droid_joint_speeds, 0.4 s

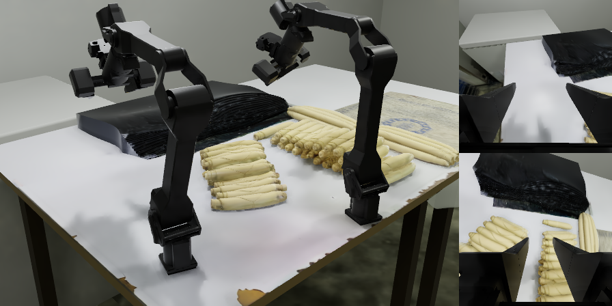R joints 6 89 90 -55 0 -21, 398 -191 246, 58 6 -81, 38 -90 20, 40. L joints 8 70 73 -44 0 0, 349 278 277, 75 10 -65, 14 -99 0, 86. Camera -811 461 604, 85 -36 -39, -39 -92 0

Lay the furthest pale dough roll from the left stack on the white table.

[0.24, 0.82, 0.64, -0.43, 0.03, -0.89, 0.53, 0.29, 0.00, -0.01, 0.01, -0.01, -0.02, 0.00]
